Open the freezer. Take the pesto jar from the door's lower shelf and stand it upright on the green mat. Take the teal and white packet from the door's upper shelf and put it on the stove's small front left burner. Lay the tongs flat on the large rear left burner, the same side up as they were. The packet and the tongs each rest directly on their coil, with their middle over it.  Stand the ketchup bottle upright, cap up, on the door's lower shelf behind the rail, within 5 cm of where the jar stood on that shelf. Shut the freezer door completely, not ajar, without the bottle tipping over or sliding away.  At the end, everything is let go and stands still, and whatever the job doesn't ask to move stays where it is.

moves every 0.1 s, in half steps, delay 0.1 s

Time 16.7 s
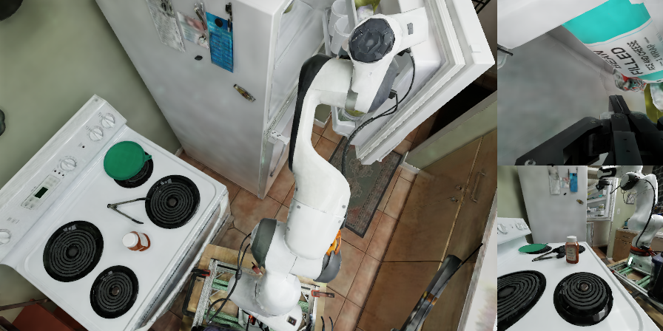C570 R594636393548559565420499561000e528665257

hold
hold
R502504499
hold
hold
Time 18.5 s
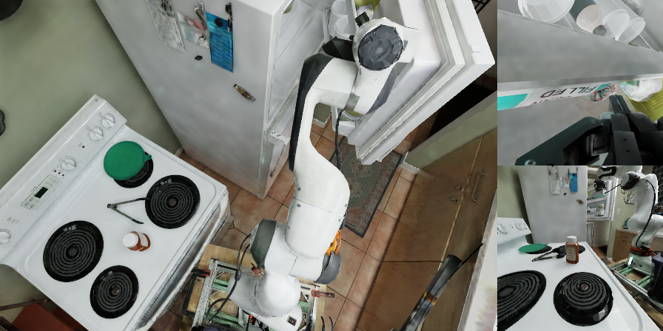C570 R586639400534559573444450566000e528665256

R491538508497510524500
R494542508493508519500
R495532507492506515500
R496522508495504510500
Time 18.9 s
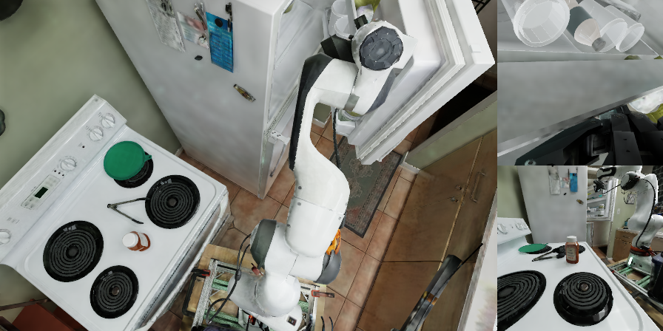C570 R585644400531562572453444568000e528665256

R495514510496502508500
R495514510495502507500
R501516510493502504500
R505516509492502499500
R512518511490500495500
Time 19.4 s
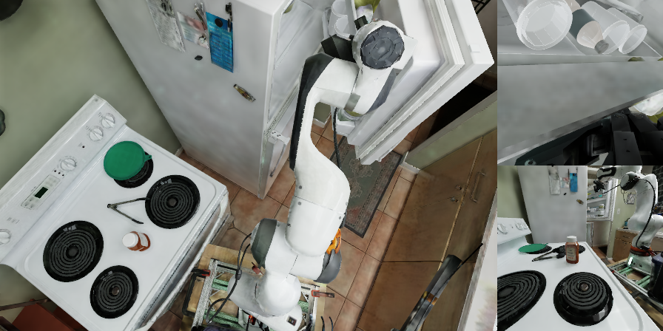C570 R585644400530563571454444569000e529665257

R516518510489500491500
R522520510488500489500
R525520511487498488500
R529522509487498485500
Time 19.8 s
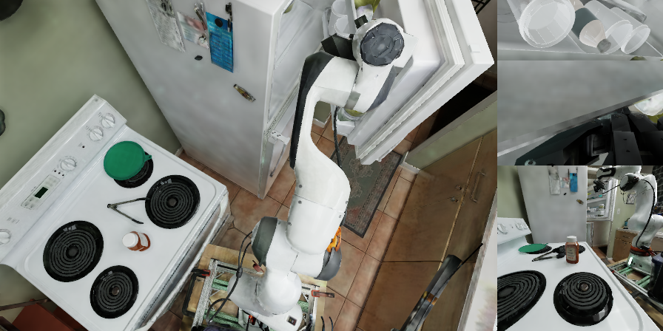C570 R585644400531564570453446570000e529666258

R532524510487498485500
R532524510486498483500
R532526510484498485500
R527526511487500488500
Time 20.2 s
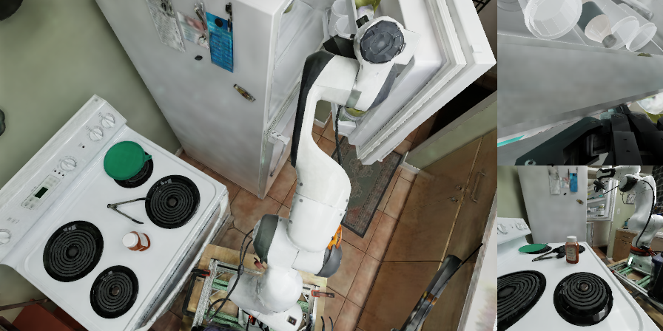C570 R588644400534564569449451571000e530667260

R522526510489500491500
R514510507490498485500
R505492503489494478500
R500476500491492471500
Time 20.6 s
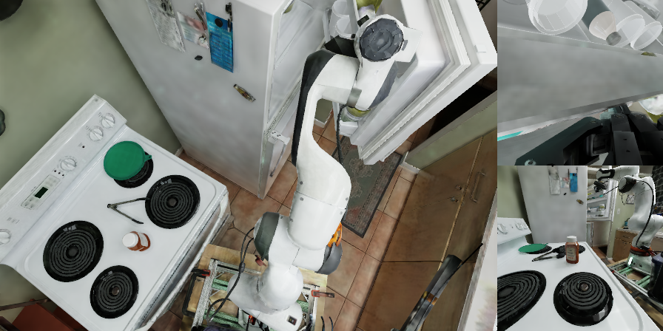C570 R589644400537564568446455571000e530668261

R496458495494490468500
R502458487489486465500
R510460478485482460500
R519468470481480459500
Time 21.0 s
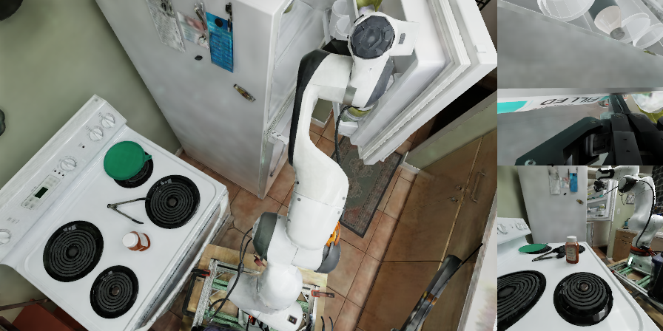C570 R589641400541562567437466570000e530668261

R521474466478480458500
R523480462475480458500
R523484459475480458500
R517490467481486469500
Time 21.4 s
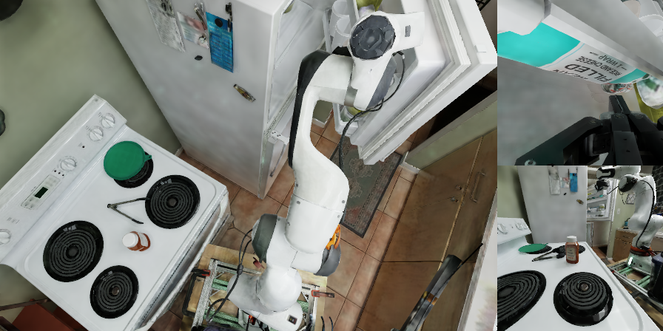C570 R592638396545560566425486565000e529667260

R511492475488492479500
R506494485494496487500
R504494492497498490500
R503494495498498491500
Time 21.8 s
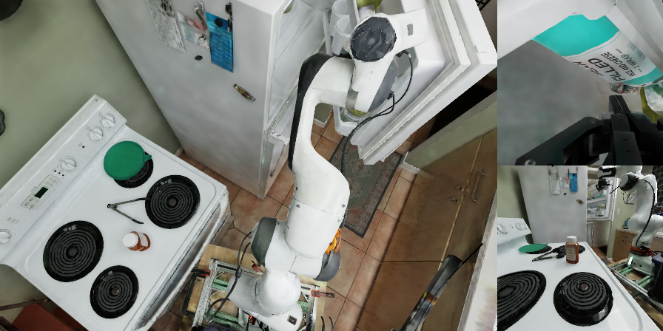C570 R593637393547560564422495562000e528666257

R503492495498498491500
R503492495499498493500
R502494496
R502496499
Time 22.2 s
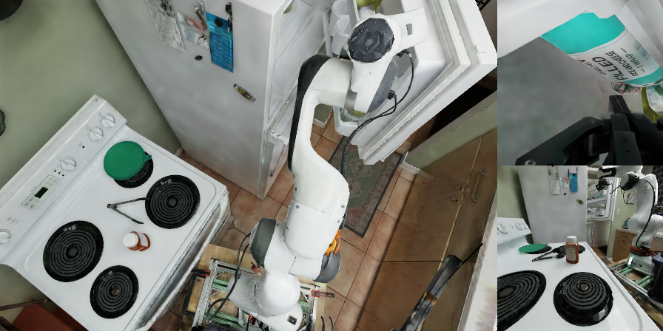C570 R594637393549560564421499561000e528665257

hold
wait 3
R490504516506504513500
R481510530511508525500
R469516544517510535500
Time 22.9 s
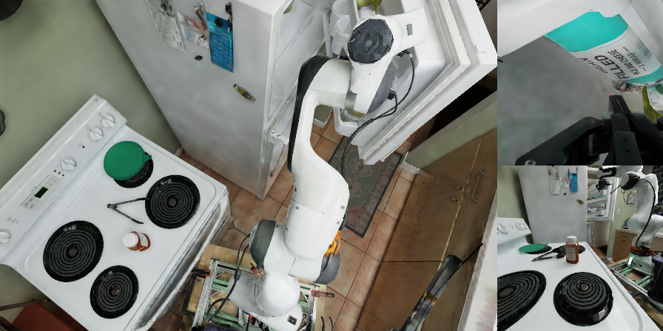C570 R594637393549559564421498562000e528665257

R461518556518512543500
R457520563520512546500
R456518566520512548500
R467524551516516544500
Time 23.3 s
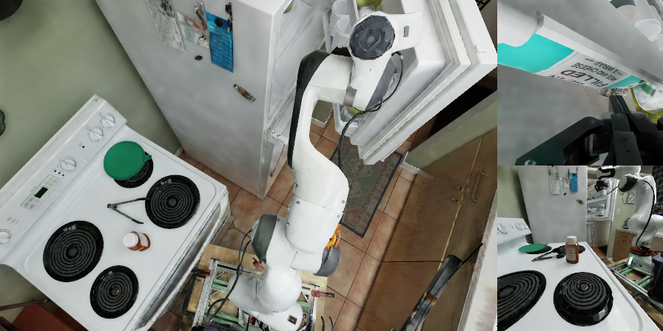C570 R590639398543561567427480565000e529668261

R480528538512520539500
R486532527510524536500
R488534520509526535500
R494526515504520520500
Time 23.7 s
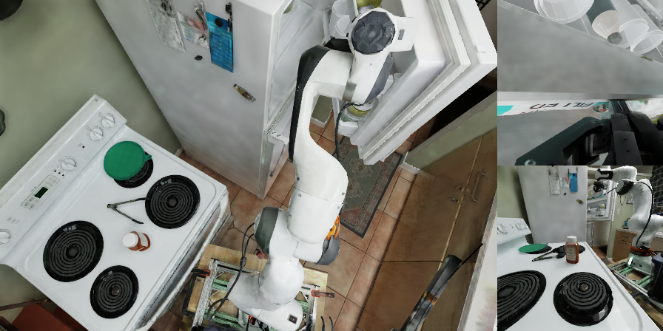C570 R588643403539564566437465570000e531672266

R502518512498514504500
R511518509494510492500
R516520510491510489500
R522522510491510487500
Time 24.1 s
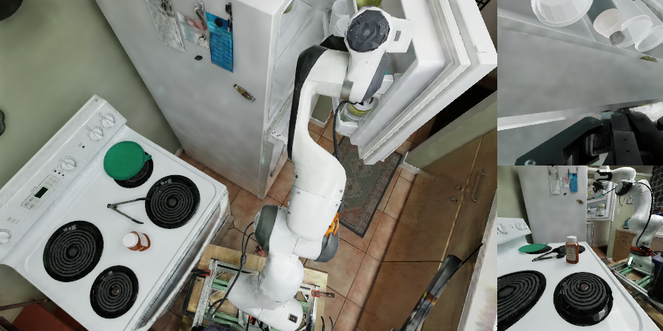C570 R589644403542564565441465573000e531673268

R527522511490508485500
R527524511489508483500
R529526512487506482500
R518514506485494479514
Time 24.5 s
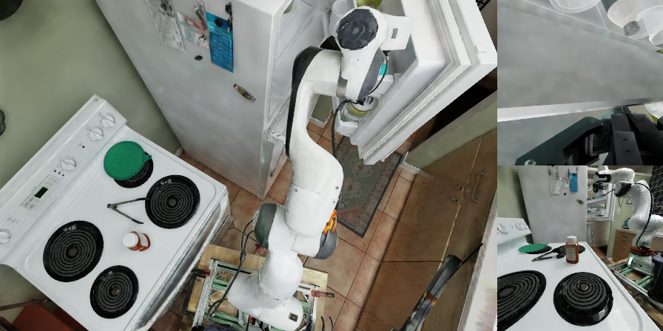C570 R592644403550561561440473575000e530674269

R509500498481480477510
R501488489479472476517
R500476482478468477508
R501478473483472486529e506490485
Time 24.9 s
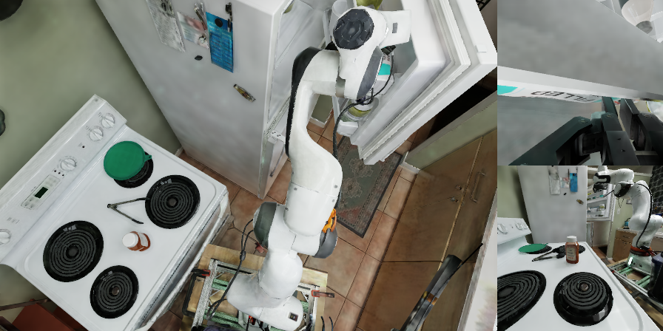C570 R594643403553560561431488571016e531674269

R500484469488478495522e503484476
R500496463488484502540
R500504463488486505532
R497508463488488505540
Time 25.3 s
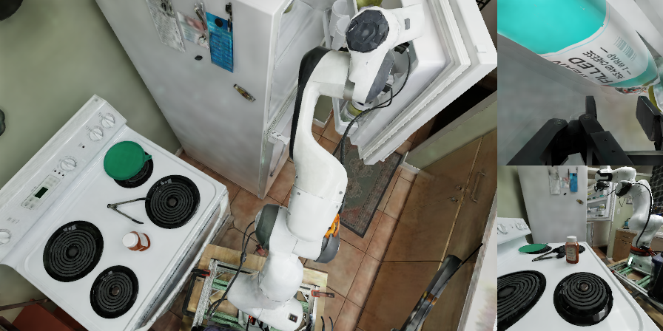C570 R597639399551559562424497565047e531672267

R496512461487488506535
R491514471490490506525
R486514480492492506516
R481514490494494508506
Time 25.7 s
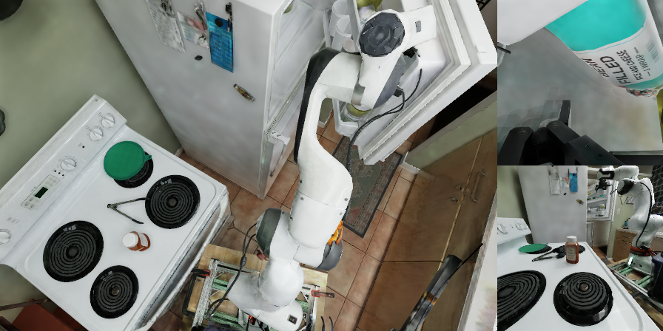C570 R600639394549561562422500562084e532670264

R479512494495496507500
R482512497496496508500
R482512497496496508500
R486508496497498505500
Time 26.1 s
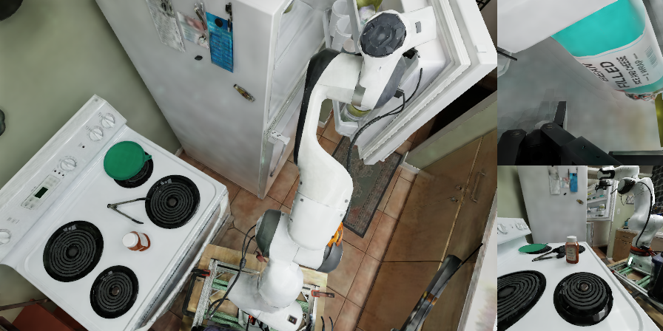C570 R598640394548563562421500561087e531669263

R492504496
R496500498
hold
hold
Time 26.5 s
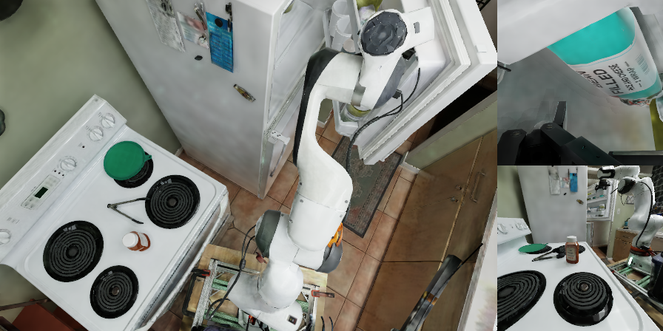C570 R597640393546564561420499561087e531669262

hold
hold
R493498511506502508460
R484498521513506515460
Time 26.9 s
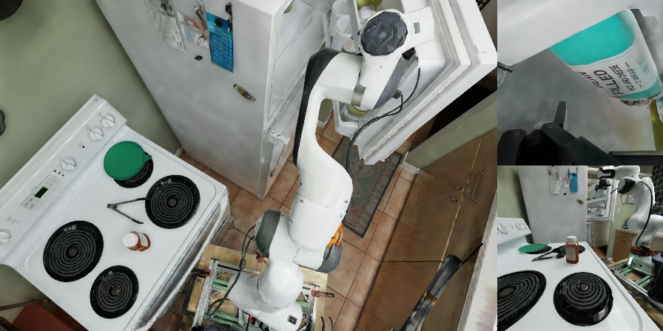C570 R597641393546565561420499561086e531669262

R479498531518510521460
R477496538521512524460
R478496545524514525460
R477496551525514526460
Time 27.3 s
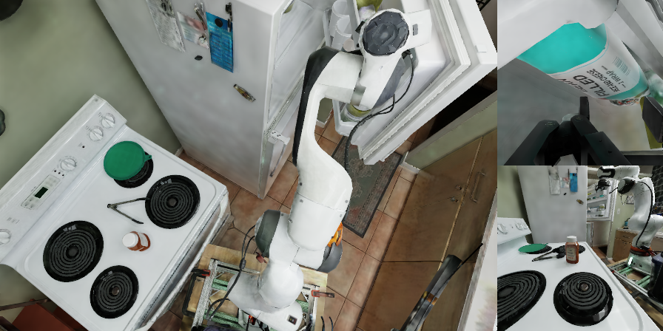C570 R593641395541565564423488562047e531670263

R476496552525514526460
R476494555526514525468
R483504548522520526478
R492518541518524524488
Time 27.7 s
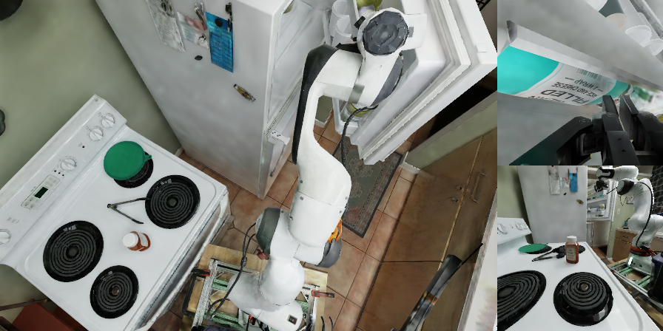C570 R590641400537565567429473565006e532671265

R499526533514528525500e502522527
R503532529511530525500
R511524522506524510500
R517514517502518496500
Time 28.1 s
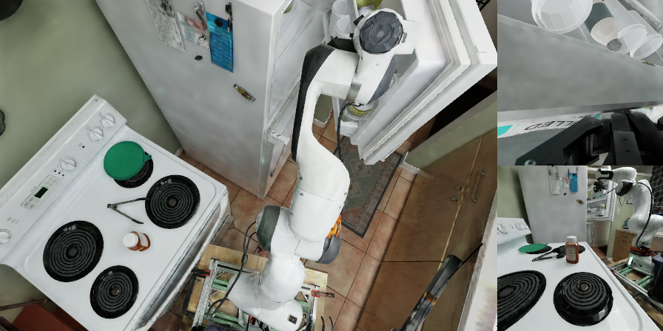C570 R589646403535566566440461570000e532673267

R519506513498514486500
R522504513496512480500
R524504513495512478500
R527504514493510477500
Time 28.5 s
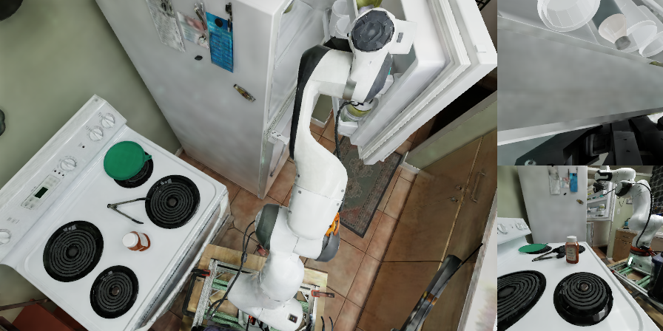C570 R590647403541566563441466573000e531673268

R529504512494510474500
R527502511494508474500
R520490504490496472514
R512478498487482469510
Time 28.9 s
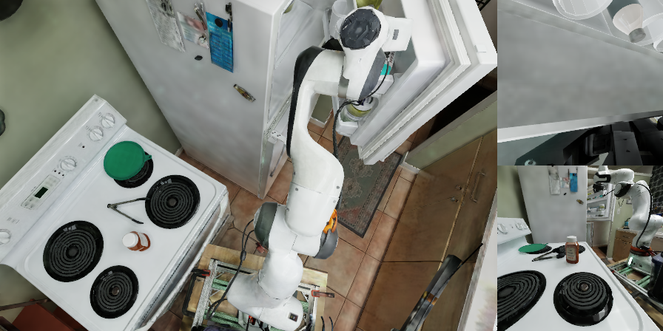C570 R593647403548564560440474576001e531674269

R506466492484472466516
R506458485483468467508
R510462478486474475530
R512474474490480485522
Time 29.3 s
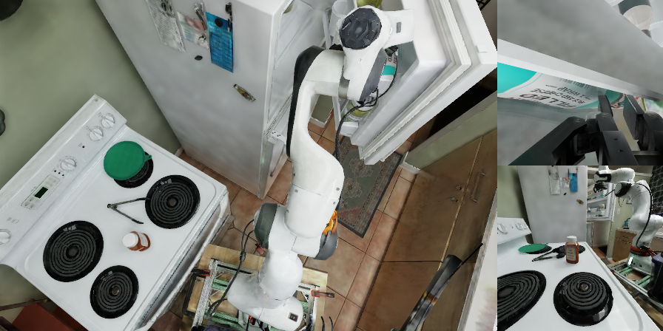C570 R594643401549562561428490569020e531673268

R514488470491486492540
R513498468492488496533
R511502467490490498540
R510504465490490498537
